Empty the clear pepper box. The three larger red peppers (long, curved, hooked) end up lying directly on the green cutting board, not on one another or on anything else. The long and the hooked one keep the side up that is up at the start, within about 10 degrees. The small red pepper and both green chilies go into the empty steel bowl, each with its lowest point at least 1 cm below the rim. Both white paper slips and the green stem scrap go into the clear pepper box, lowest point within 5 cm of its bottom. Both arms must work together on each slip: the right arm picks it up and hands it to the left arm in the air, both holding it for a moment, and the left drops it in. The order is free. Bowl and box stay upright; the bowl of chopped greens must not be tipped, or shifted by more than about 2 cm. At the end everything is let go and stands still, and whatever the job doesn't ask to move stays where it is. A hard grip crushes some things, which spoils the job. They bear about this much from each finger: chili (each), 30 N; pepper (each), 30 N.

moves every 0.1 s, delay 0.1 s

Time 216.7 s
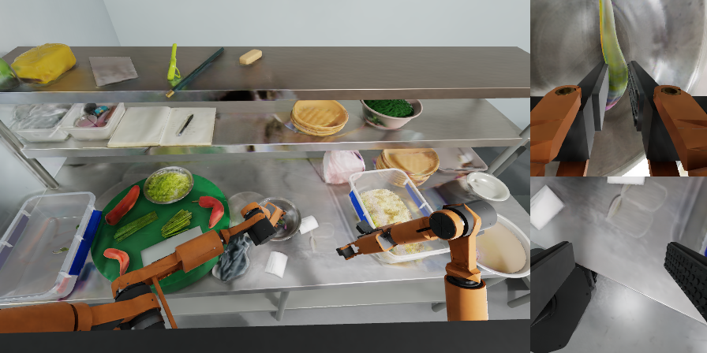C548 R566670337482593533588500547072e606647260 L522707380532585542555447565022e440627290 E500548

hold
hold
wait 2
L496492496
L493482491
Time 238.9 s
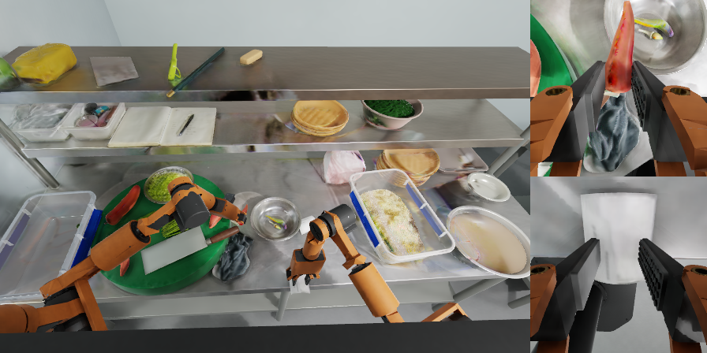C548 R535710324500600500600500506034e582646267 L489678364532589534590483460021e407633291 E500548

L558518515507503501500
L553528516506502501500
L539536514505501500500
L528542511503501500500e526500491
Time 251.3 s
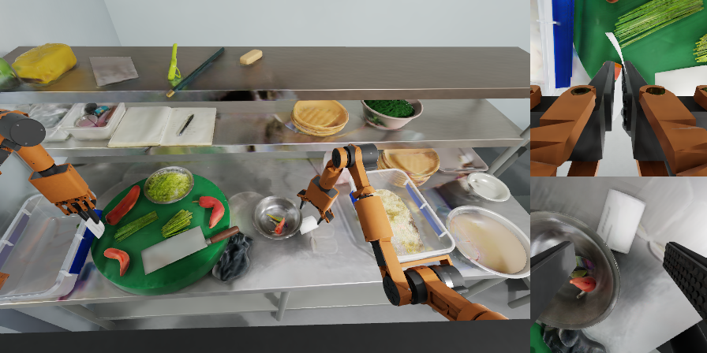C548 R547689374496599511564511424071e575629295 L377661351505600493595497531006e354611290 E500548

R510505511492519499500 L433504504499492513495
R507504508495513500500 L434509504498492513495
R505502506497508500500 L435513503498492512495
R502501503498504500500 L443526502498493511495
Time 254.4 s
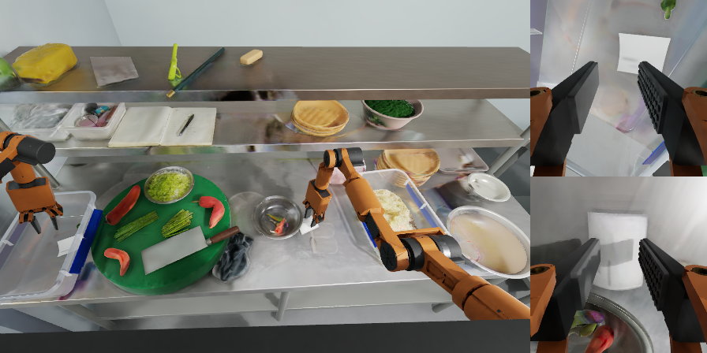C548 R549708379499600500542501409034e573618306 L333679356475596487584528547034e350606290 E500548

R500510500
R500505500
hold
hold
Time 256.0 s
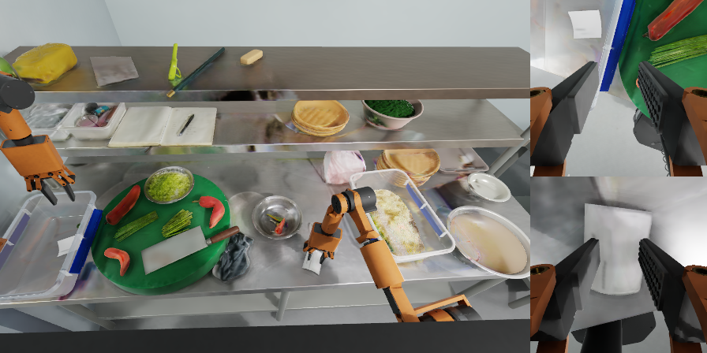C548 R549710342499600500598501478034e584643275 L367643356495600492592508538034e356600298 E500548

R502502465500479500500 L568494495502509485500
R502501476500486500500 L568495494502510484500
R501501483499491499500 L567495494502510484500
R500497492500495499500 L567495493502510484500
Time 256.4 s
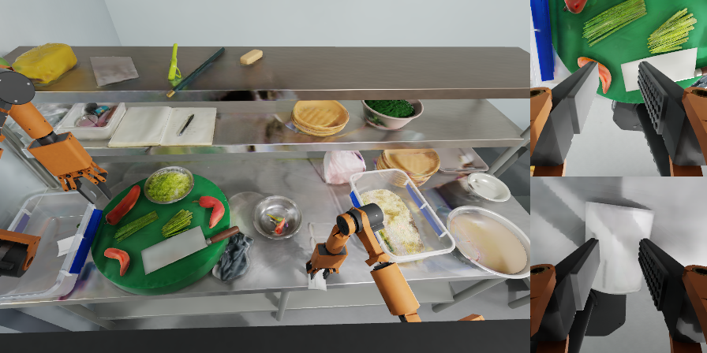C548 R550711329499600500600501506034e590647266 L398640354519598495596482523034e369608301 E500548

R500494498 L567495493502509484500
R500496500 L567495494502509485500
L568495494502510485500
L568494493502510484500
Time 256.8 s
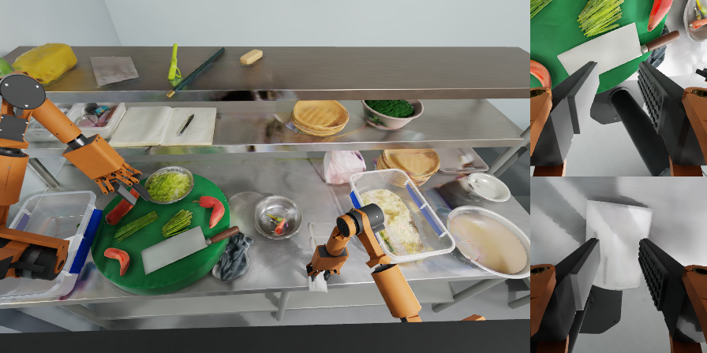C548 R550709328500600500600500507034e591647266 L423638353538593495592463511034e380613302 E500548

L567494493502509484500
L567495493502509485500
L567496492502509485500
L566503492502508486500e537515492
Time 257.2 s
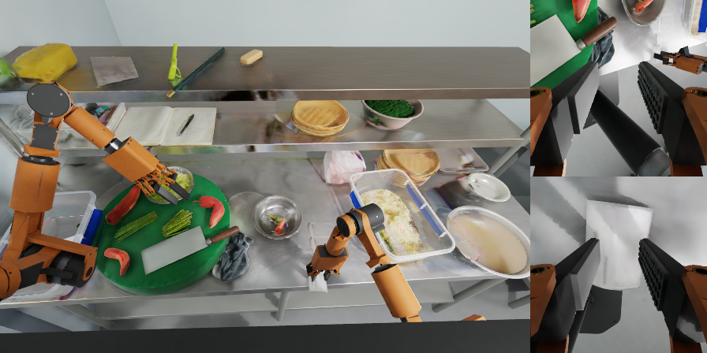C548 R550709328500600500600500507034e591647266 L451635351557582492582443497034e393619302 E500548

L565510491502507488500e537516489
L560519490501505491500
L553526490500504494500
L540527492500502497500
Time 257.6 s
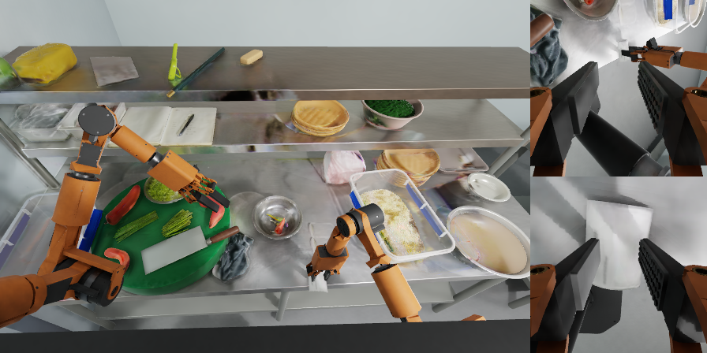C548 R550709328500600500600500507034e591647266 L477641348568572488571431487034e406625298 E500548

L531525493
L520519495e500506494
L513514497e494503498
L505507499
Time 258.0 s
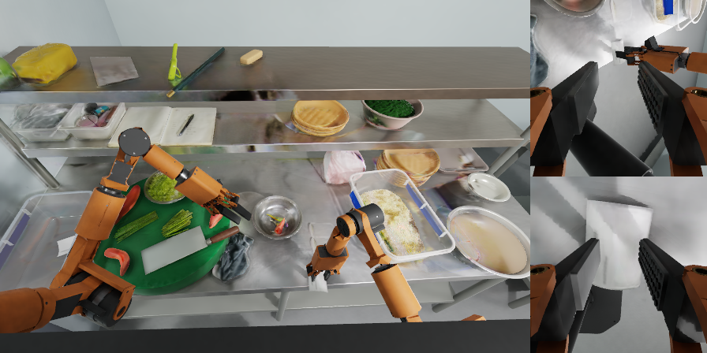C548 R550709328500600500600500507034e591647266 L490650346569571488570430486034e411629294 E500548

L501502499
hold
hold
R500500500500500500539
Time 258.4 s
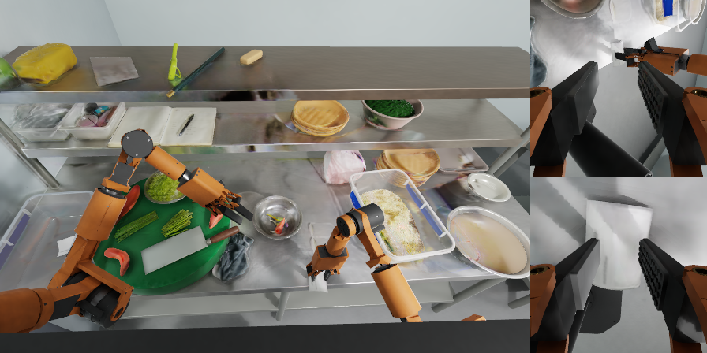C548 R550709328500600500600500507034e591647266 L490650346570571488569429486034e410629294 E500548

R500500500500500500539
R500501500499500500528
R500501500500500500510
hold
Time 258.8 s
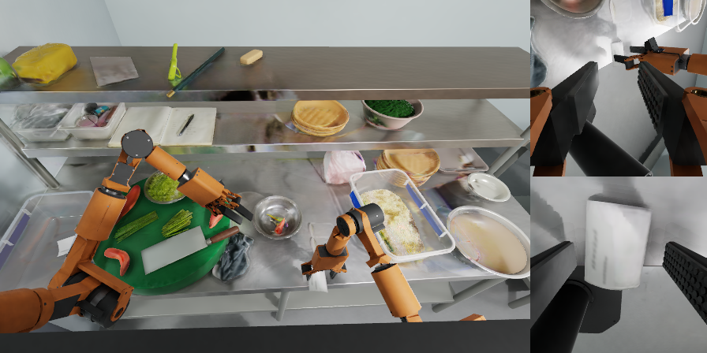C548 R550709328500600500600500507071e591647266 L490650346570571488569429486034e410629294 E500548

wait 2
R501500484
R502501469
R502515474
R501527487
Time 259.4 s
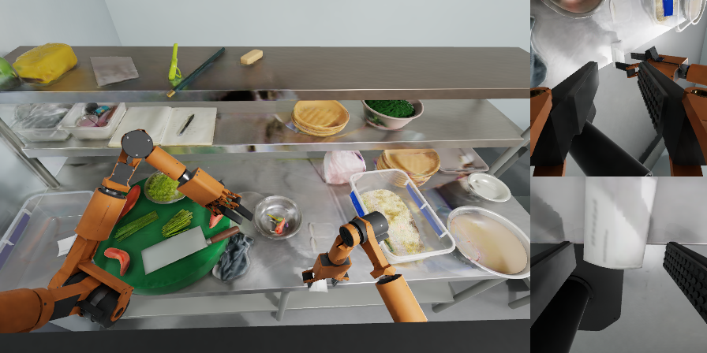C548 R551710321499600501600501508071e592648260 L490650346570571488569429486034e410629294 E500548

R501524495
R500516498
R500508499
R500502500
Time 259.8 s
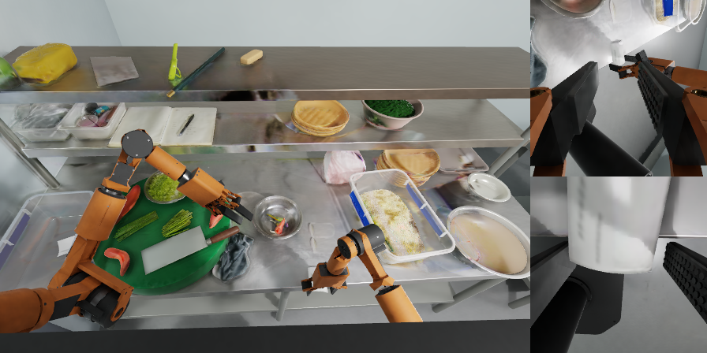C548 R551718319499600500600501507071e594649256 L490650346570571488569429486034e410629294 E500548

hold
hold
R500501500500500500471 L500501500500501500519
R500501500500500500471 L500500500500501500519
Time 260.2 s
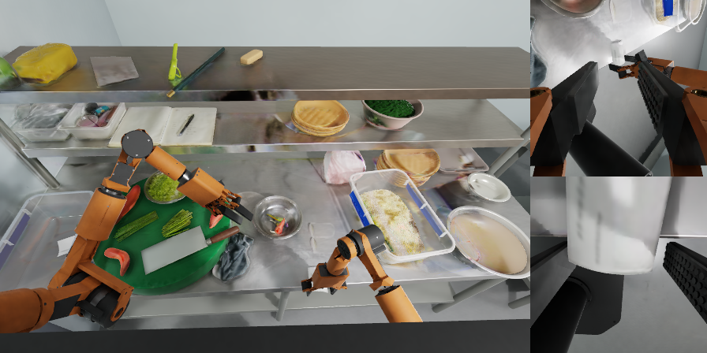C548 R551718319499600500600501507068e594649256 L490651346570571488569429486037e410629294 E500548

R500500500500500500478 L500500500500500500513
R500500500500500500492
R500501500500500500492
R500501500500500500492
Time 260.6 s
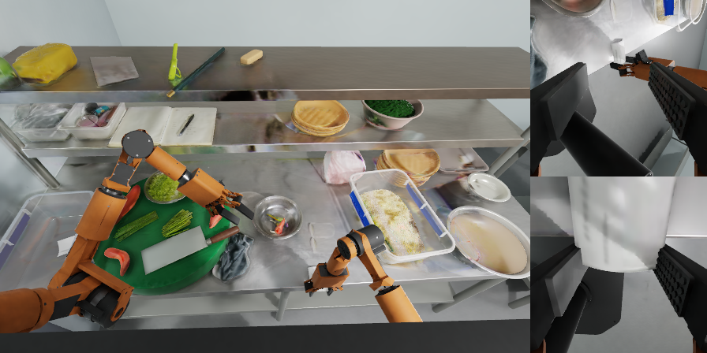C548 R551718319499600500600501507051e593649256 L490651346570571488570429486052e410629294 E500548

hold
R500491500
R500481500
R500473509
R499469517
R493471535502496502490 Le491499502
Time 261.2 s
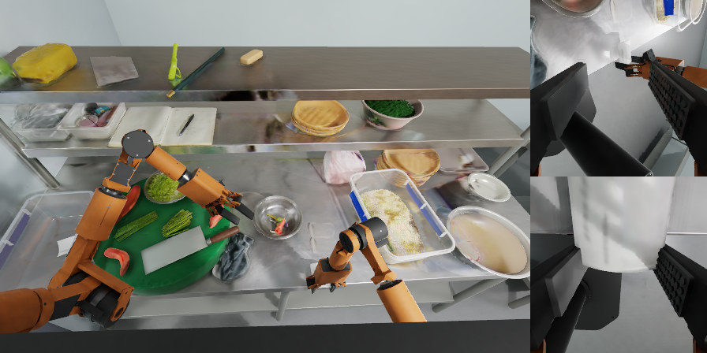C548 R552710321500600500600500507051e593648260 L490651346570571488570429486052e410629294 E500548

R486475550504491504490 Le489498503
R475476539510483508490
R466476523514475512490
R464478512514473513490
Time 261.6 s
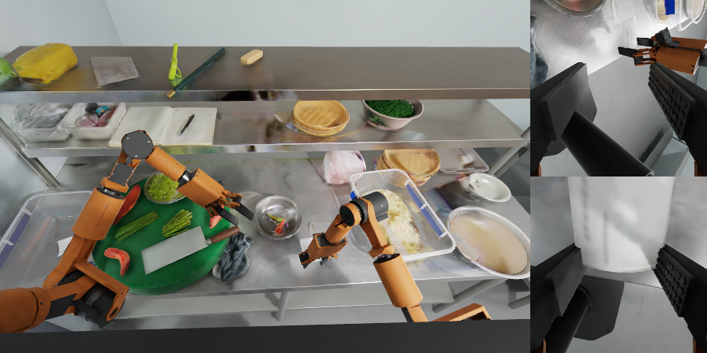C548 R542699336490599509596507528051e592645271 L490651346569571487570430486052e408629294 E500548

R465479510514473512490
R465479508514473512490
R465479508514473512490
R465479508514473512490 Le493499502
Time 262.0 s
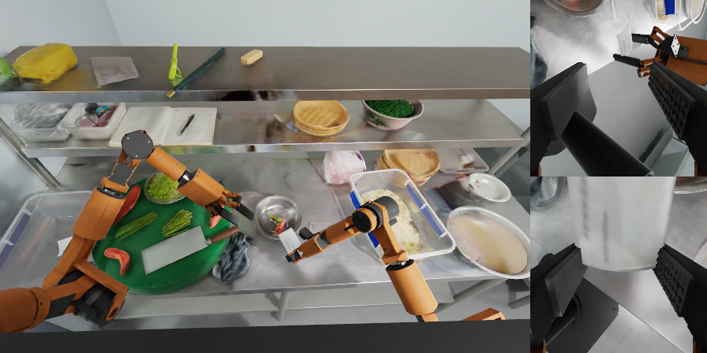C548 R527689340465592520574514566051e599646269 L490651346569571487570430486052e408629294 E500548

R465479508514474513490 Le492499502
R468480508513476512490
R471482507512478510490
R476485506509482509490
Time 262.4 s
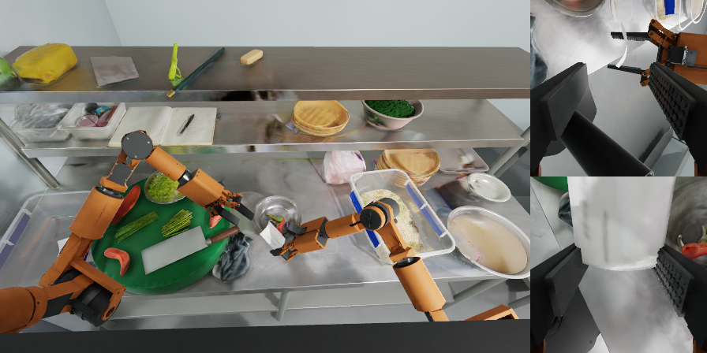C548 R512680343441579519540507591051e604645271 L490651346569571487570430486052e406629295 E500548

R480488505507485507490
R486492504505490505490 L510510498
R491494503503494503490 L519520496
R496497501502497502490 L520521494
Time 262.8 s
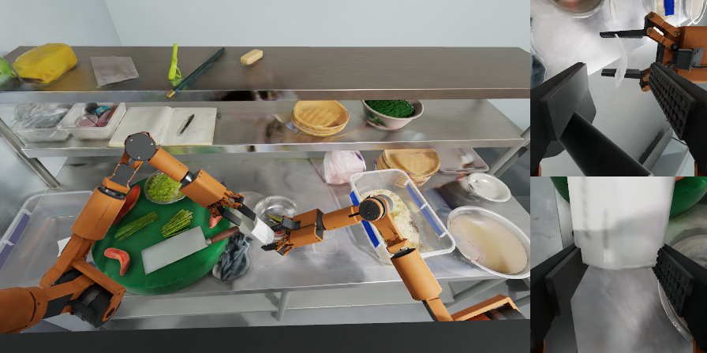C548 R504676345431571514521501598051e604644274 L493653346569571487569429486052e407629294 E500548

L518519495
L514514497e500502498
L509509498e496500500
L503505499
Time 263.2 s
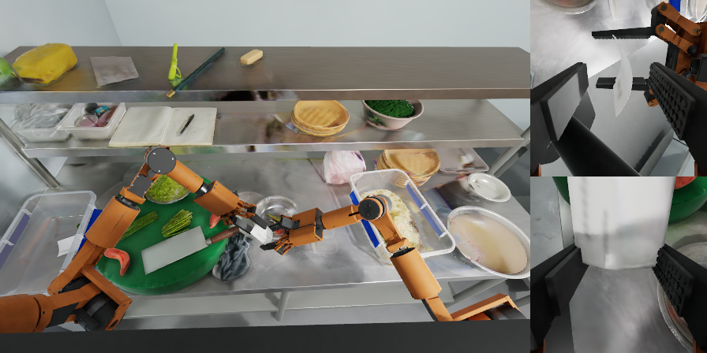C548 R503675345430570513519500598051e604643275 L500661344569571487569429486052e410631292 E500548

L501502499
hold
hold
L500500500500500500460
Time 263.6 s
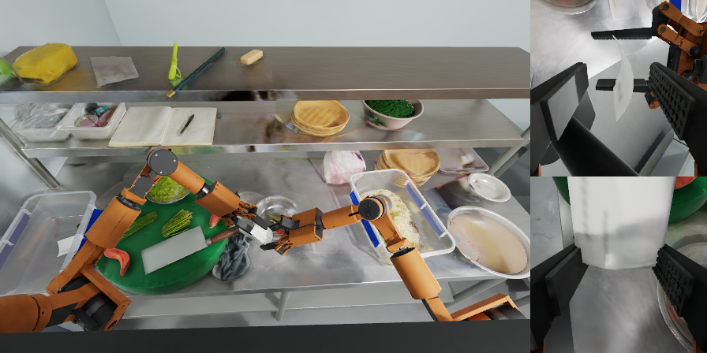C548 R503675345430570513519500598051e604643275 L500661344569571487569429486052e409631292 E500548

L500500501500500500460
L500500500500500500460
L500500500500500500479
hold
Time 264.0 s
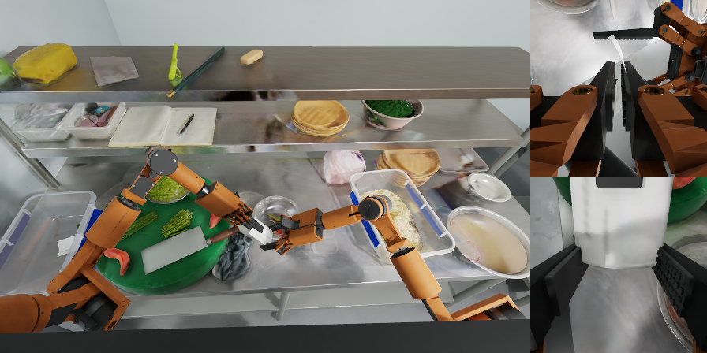C548 R503675345430570513519500598051e604643275 L500661344569571487570430487005e409631292 E500548

hold
hold
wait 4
R500501500500500500523
R500501500500500500523
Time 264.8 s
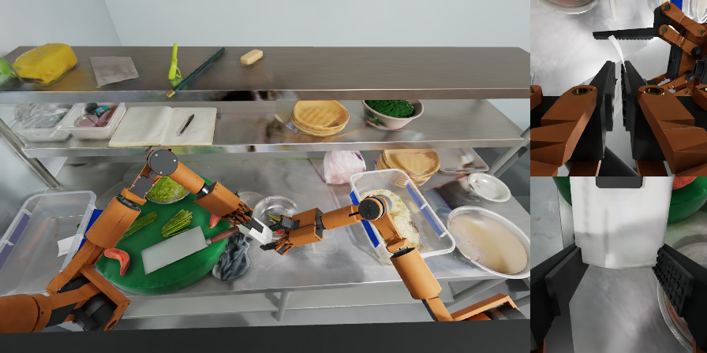C548 R503675345430570513519500598052e604643275 L500661344569571487570430487005e409631292 E500548

R500501500500500500519
R500500500500500500506
hold
hold
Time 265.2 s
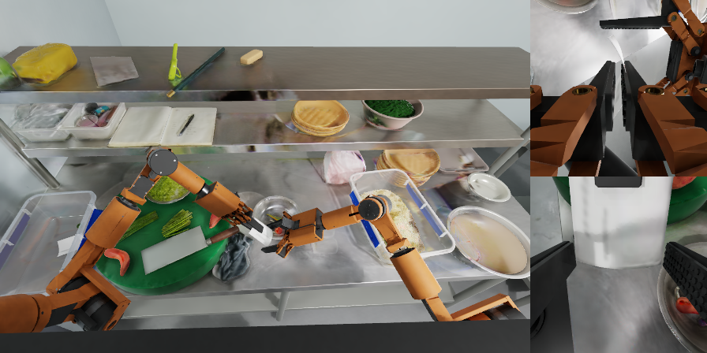C548 R503675345430570513519500598071e606643275 L500661344569571487570430487005e408630293 E500548

hold
R510490497 L488490502
R520479495 L477478505
R535475495499503497500 L459478505499496504496
R545474494497506494500 L446483503498493507496
R553484495495512488500 L439495500497491509496
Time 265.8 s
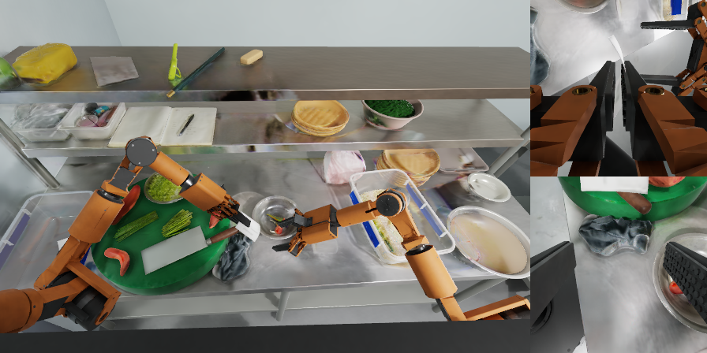C548 R516665342434573514523502597071e611642276 L485653345566574489574433491005e400629293 E500548

R558494496493517483500 L436503498496489511496
R554500496493517483500 L435505497496488513496
R549502497494516484500 L436506496496488513496
R540502498495514487500 L436506496495488512496
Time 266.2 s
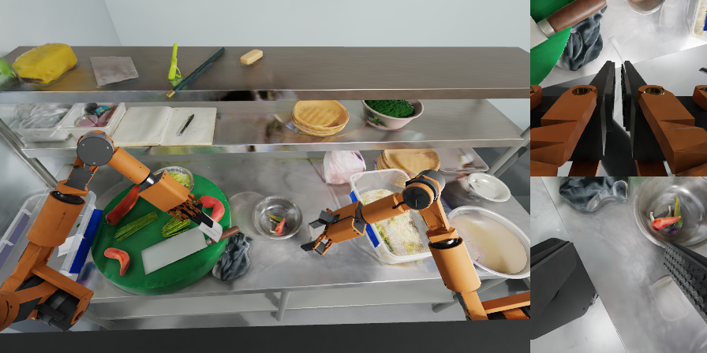C548 R536664341454587519544503590071e617639280 L462654343556583493583444507005e388628291 E500548

R532501499496511489500 L435506497495488512496
R522501499497507492500 L436505497496488513496
R515500499498505495500 L436505496496488513496
R507500500499503498500 L436505496496488512496
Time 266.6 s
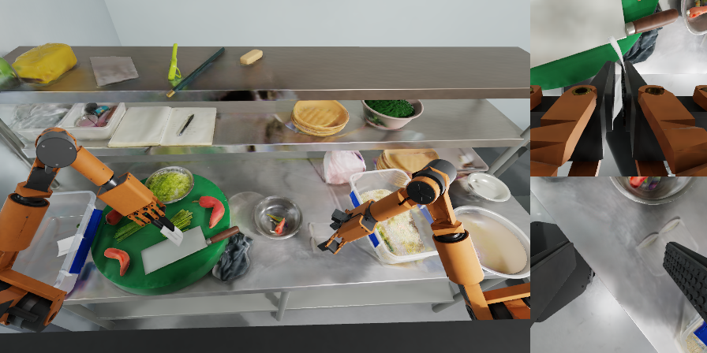C548 R549665341470593520557501582071e617636284 L435656340541591496588461526005e376626288 E500548

L435505496496488512496
L435505496495488512496
L435505496495488512496e479493493
L436505496496488513496e481493493
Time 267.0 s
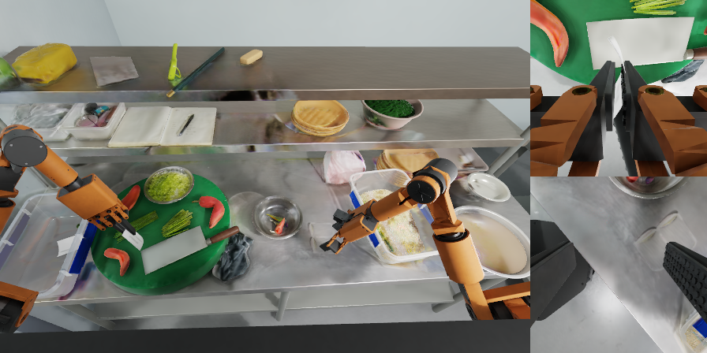C548 R550665341471594520558500581071e617636285 L408658338526597495587479544005e365622284 E500548

L436505496496488513496
L436505496495488512496
L436505495495487512496
L435504495495487513496
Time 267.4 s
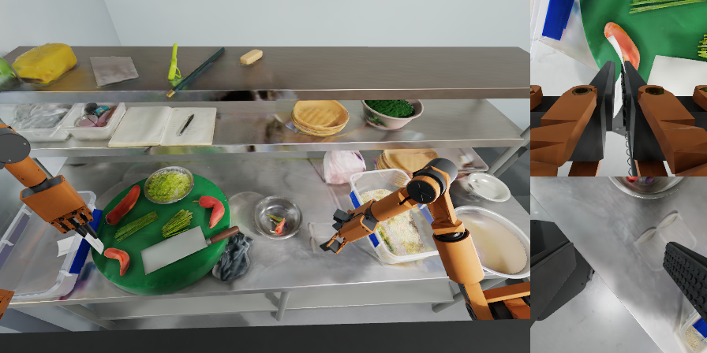C548 R550665341471594520559500581071e617636285 L381660336509599491580498560005e356618281 E500548

L435504496495488513496
L437511496496488512496
L439517495496488512496
L447531495496490510496
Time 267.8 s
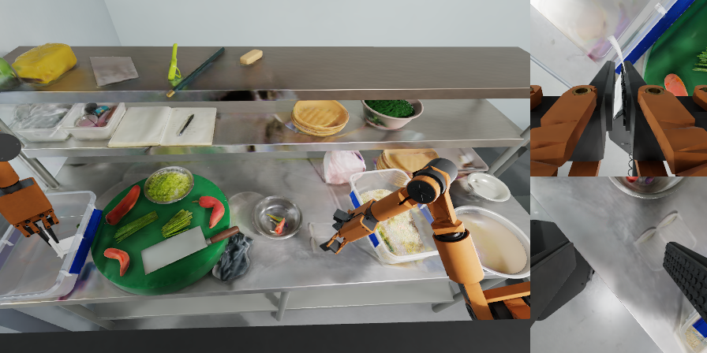C548 R550665341471594520559500581071e617636285 L354664333494598484566517574005e348613278 E500548

L454542496497492509496
L470548497498494506496e505511492
L482549498498496503496e510514495
L493543499
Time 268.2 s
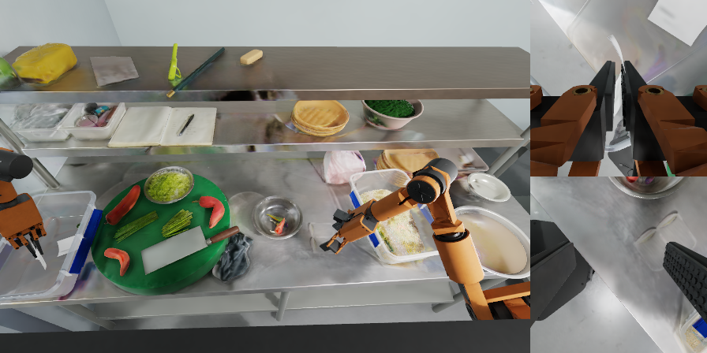C548 R550665341471594520559500581071e617636285 L337681332485596478555526580005e347614274 E500548

L497535499
L500525499
L500517499
L500508500
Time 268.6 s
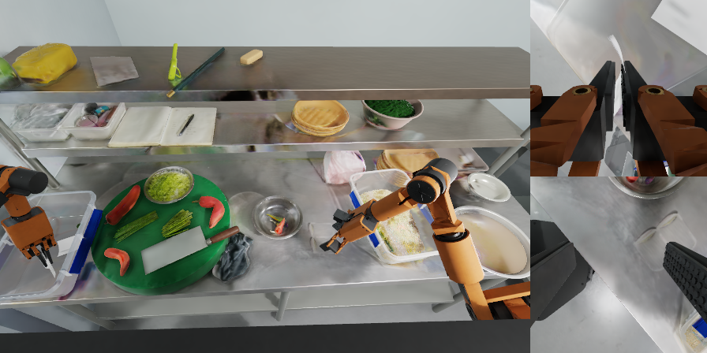C548 R550665341471594520559500581071e617636285 L336694331485596477553527580005e350618273 E500548

L500502500
hold
hold
L500501500500500500532
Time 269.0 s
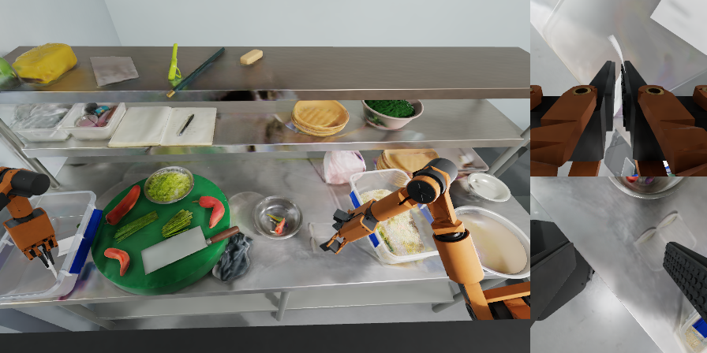C548 R550665341471594520559500581071e617636285 L336695331485596477553527580005e350618273 E500548

L500501500500500500532
L500500500500500500526
L500500500500500500507
hold
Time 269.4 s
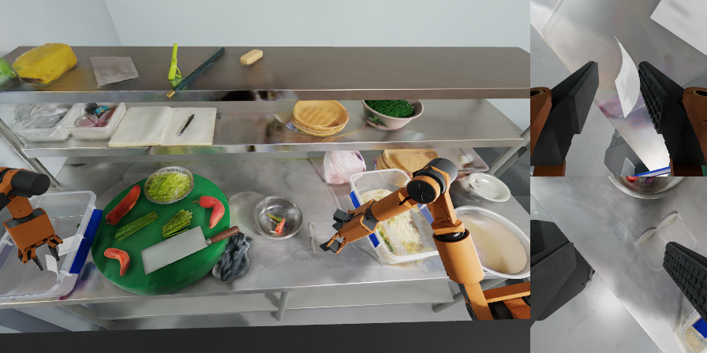C548 R550665341471594520559500581071e617636285 L336695331485596477553527580035e350618273 E500548

hold
hold
L502484503
L505468507
L508456511
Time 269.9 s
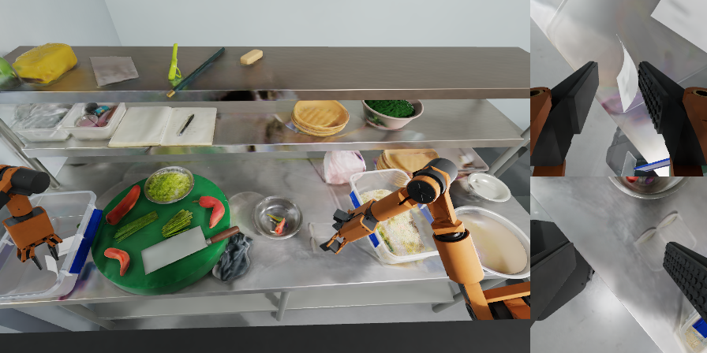C548 R550665341471594520559500581071e617636285 L337691332485596477554528579035e350617275 E500548

L508450512
L507456511
L505464509
L504475506
